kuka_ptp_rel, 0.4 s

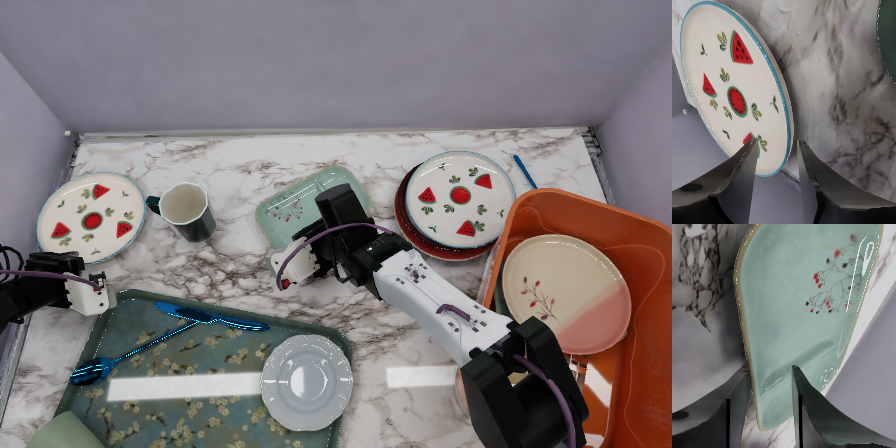R joints 32 136 104 -17 -10 -90, 522 15 37, 46 49 -75, 64 40 65, 31. L joints 26 112 69 -14 35 111, 451 454 48, 64 -32 -70, -75 -3 -66, 32. Camera 159 -2 772, 45 -1 -89, -1 -100 0

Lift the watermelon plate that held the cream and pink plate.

R: PTP_REL {A1 0.06, A2 0.07, A3 0.13, A4 -0.05, A5 0.01, A6 0.04}
R: GRIP(31.2)
L: GRIP(30.7)
